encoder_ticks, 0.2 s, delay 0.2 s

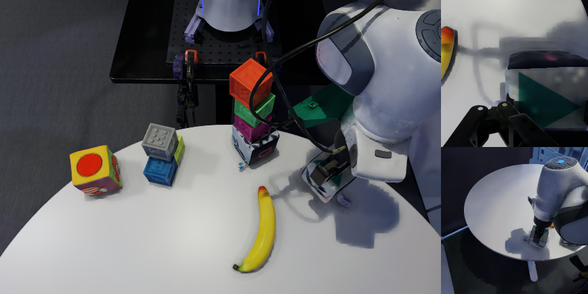R joints 18 25 5 -137 -5 162 -6, 453 206 76, 0 1 -100, -57 82 0, 68. Camera 673 -19 615, -45 -1 -89, -2 100 0
2257,2329,2107,489,1989,3891,1979,68

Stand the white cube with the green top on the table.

2270,2369,2097,513,1979,3904,1990,28
